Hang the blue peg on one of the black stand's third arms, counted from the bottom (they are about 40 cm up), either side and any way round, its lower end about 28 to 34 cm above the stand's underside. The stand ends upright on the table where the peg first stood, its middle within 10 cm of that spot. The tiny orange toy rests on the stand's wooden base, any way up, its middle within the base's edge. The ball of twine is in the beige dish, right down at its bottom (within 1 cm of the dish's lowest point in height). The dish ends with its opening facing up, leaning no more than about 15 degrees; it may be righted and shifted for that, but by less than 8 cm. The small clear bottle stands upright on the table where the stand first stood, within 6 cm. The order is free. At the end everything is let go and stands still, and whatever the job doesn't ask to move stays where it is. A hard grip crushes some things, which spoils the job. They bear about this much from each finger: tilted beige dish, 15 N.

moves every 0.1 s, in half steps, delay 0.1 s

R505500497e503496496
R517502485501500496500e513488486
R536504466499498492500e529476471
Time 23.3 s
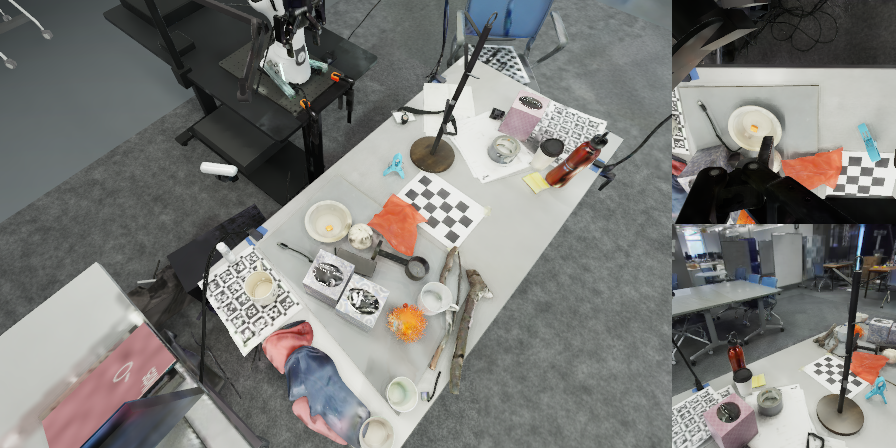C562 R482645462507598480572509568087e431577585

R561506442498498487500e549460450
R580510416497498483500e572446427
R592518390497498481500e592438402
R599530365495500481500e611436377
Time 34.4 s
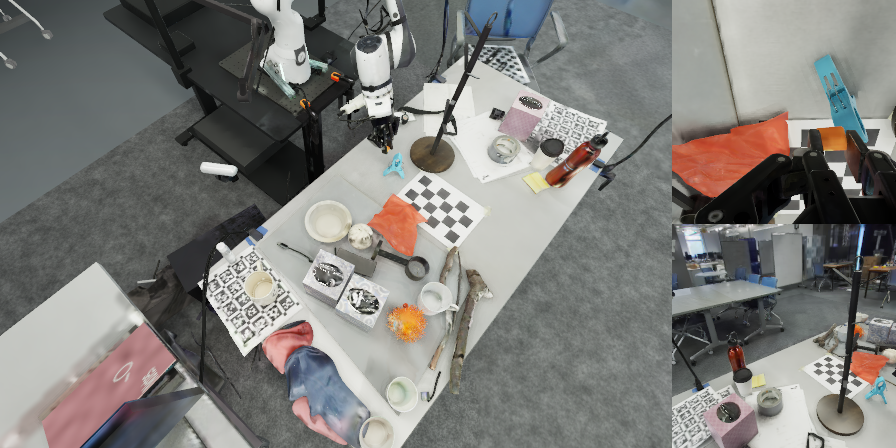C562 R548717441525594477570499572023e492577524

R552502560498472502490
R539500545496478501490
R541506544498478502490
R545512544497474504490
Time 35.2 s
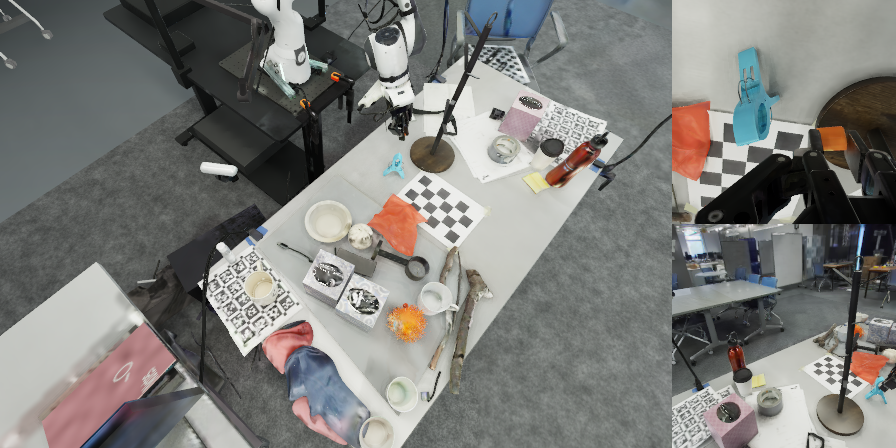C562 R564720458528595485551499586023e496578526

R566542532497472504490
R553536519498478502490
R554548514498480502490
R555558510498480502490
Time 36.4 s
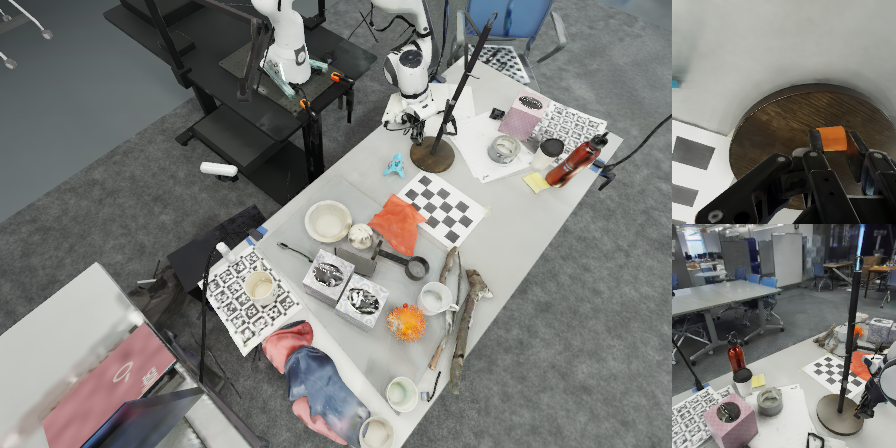C562 R583742468528596492533498594022e512594517

R514530478496498497514
R509520481496498499514
R507512483496498499514
R506508487494496499507
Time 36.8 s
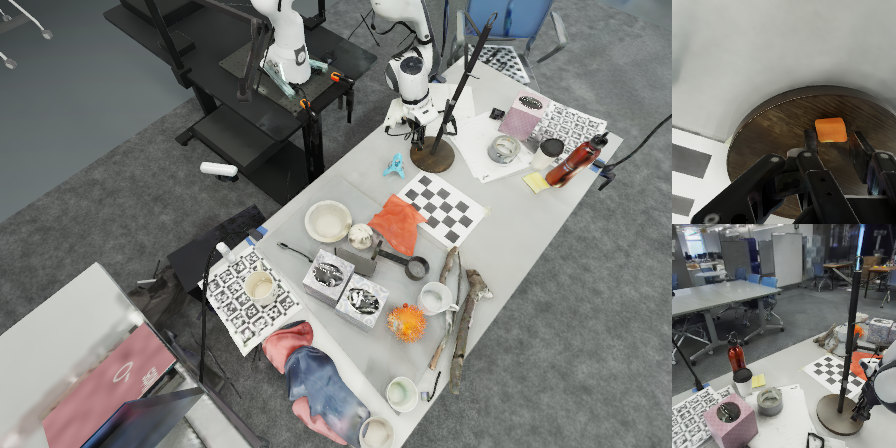C562 R584745466529596492533498594037e513597515

R504506489
R502508488
R502508490
R501506492
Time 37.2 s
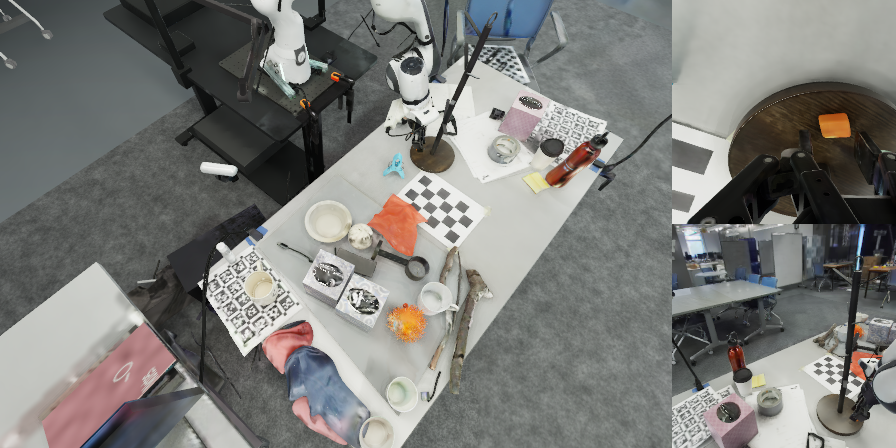C562 R585745465529595491531500595036e514597515

R501504494
hold
hold
R493476503
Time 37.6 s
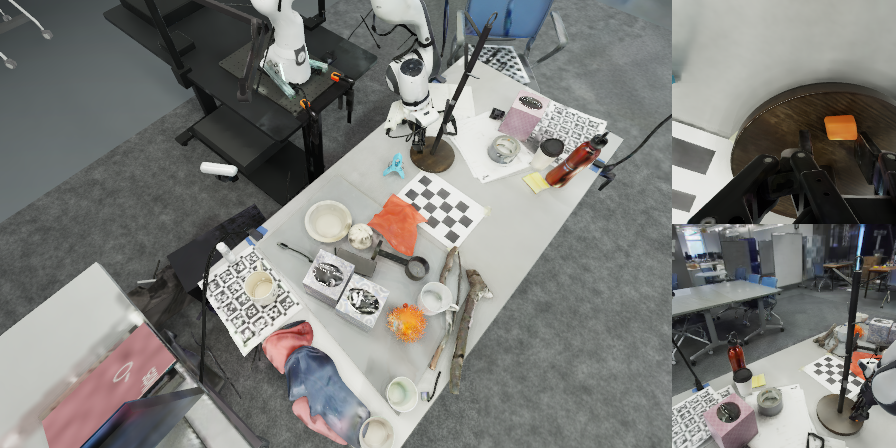C562 R585746465529595490531501595036e514598515

R487454506
R474414512502502500540
R458380517502500500540
R445354523504500503540
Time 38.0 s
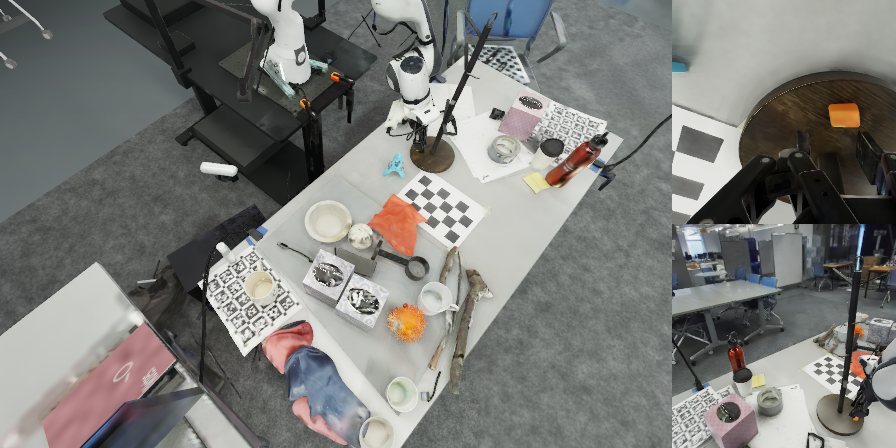C562 R584737462530594488531503595054e510592519

R436340529506500503537
R433340523508502503528
R432348519510502504519
R436376515510504504509
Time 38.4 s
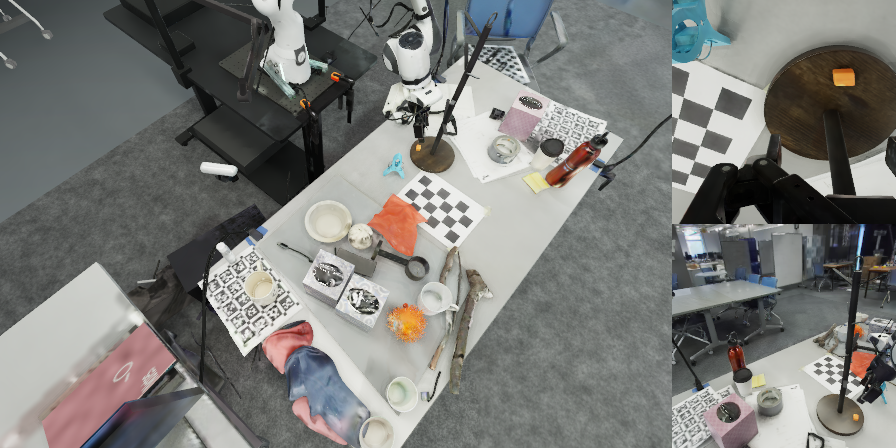C562 R580718461531594487530503595087e502582526

R443404514509504506500
R453444522509504506500
R465474528507504505500
R472492530507504505500
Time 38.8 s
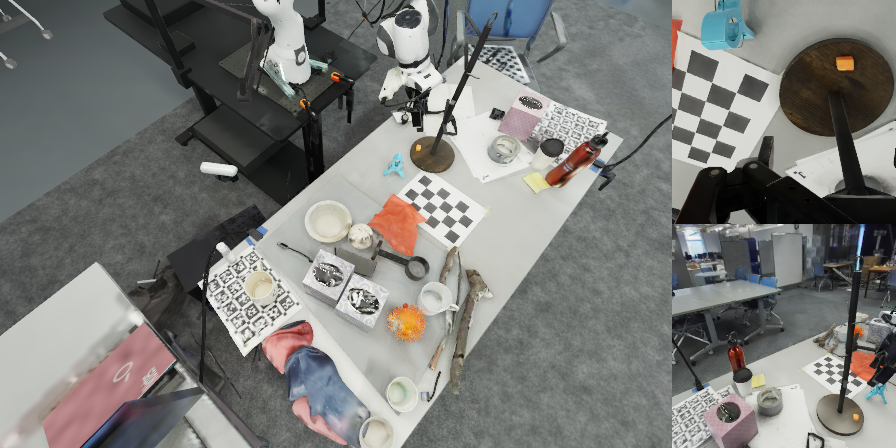C562 R576706459532594488530502595087e493575531

R477498528507502505500
R479498525507502505500
R480496521505504505500
R483494517505504505500
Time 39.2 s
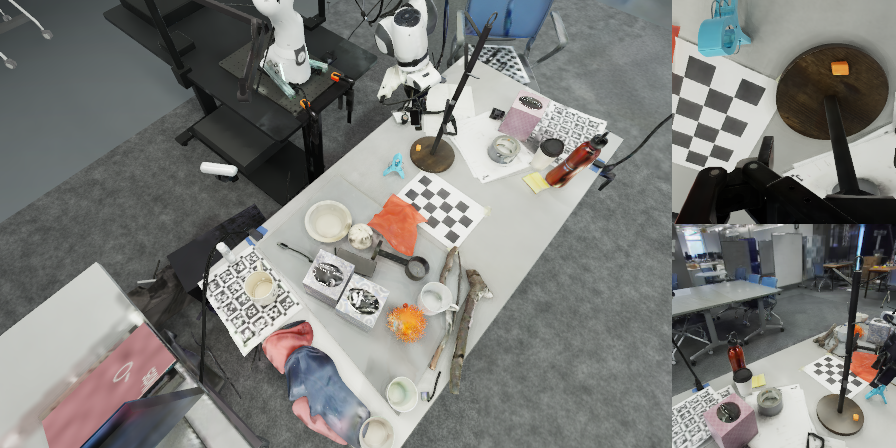C562 R575707461530595489531501595087e492574532

R487492514
R492492509
R497496504
hold
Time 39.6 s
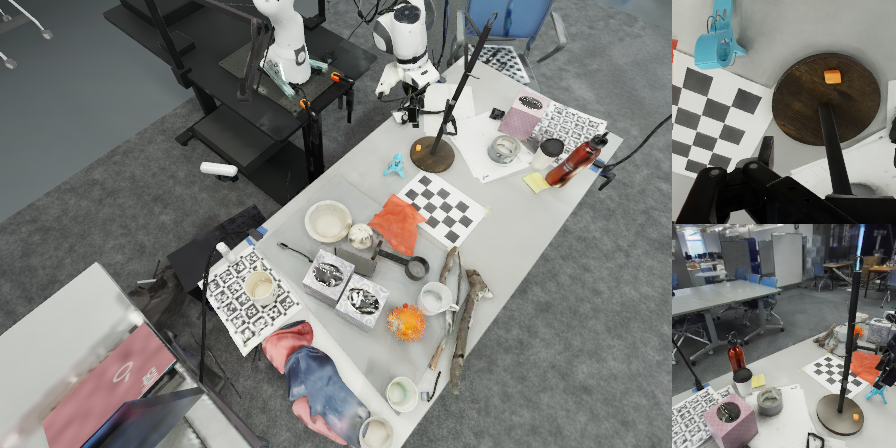C562 R573705463529595490532500595087e491573533

hold
R502504498
R502504498
R503504496
R503504496
R503504496
R503504496
R503504496
R497508471496498501500e510508490
R478518403487494504500e524522466
R444532308474488512500e545546431
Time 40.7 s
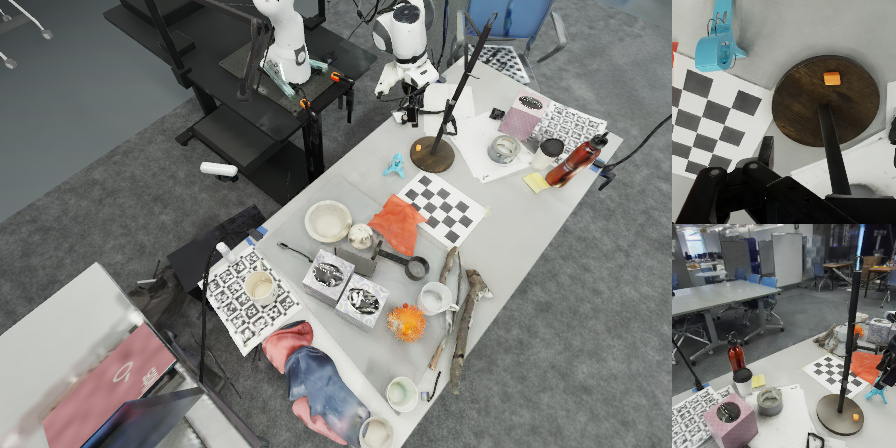C562 R571706458527596489531502595087e492575529

R396552212460480521500e559574393
R414548260466484518500e553566408
R380562231463478526500e554588388
R354568221459470536500e548606376
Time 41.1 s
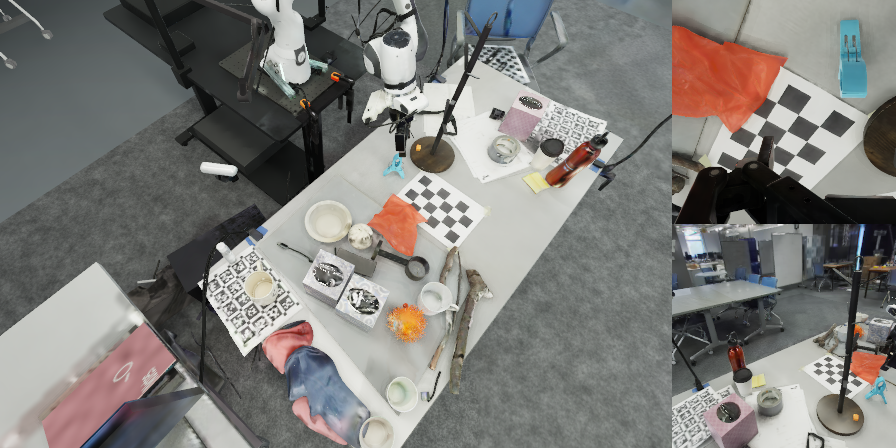C562 R551712421517595474523521595087e496583518

R390552284467474529500e535586403
R366554282470474533500e524596397
R369548307472472534500e517594405
R392536339477474528500e509582422
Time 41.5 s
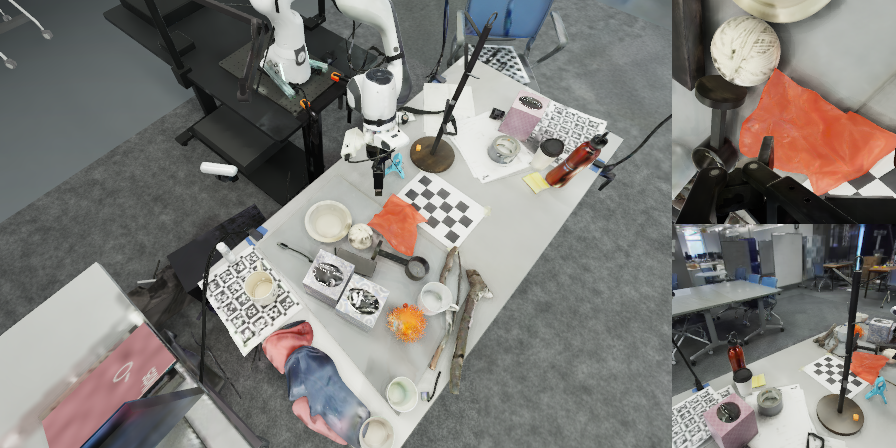C562 R531718394505593464509535593087e499592507

R436526391485482518500e507560446
R480516438490488508500
R510506467491490503500
R516500480494492499500
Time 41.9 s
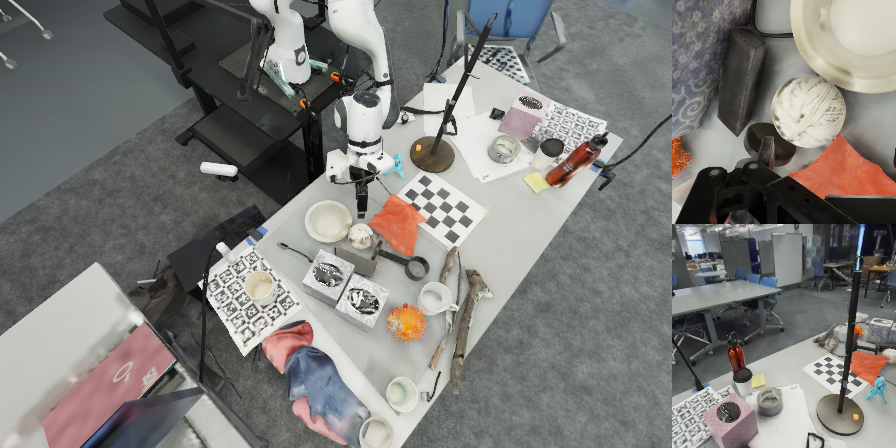C562 R521722382500592460501540592087e500599500

R513498484494494499500
R509498485494494499500
R506500489
R503504492
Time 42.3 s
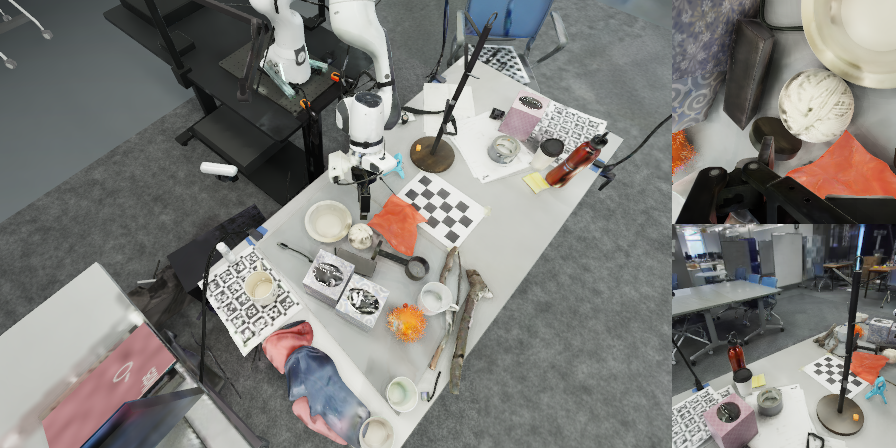C562 R522721381500591458498542591087e501599500

R503504496
hold
hold
hold
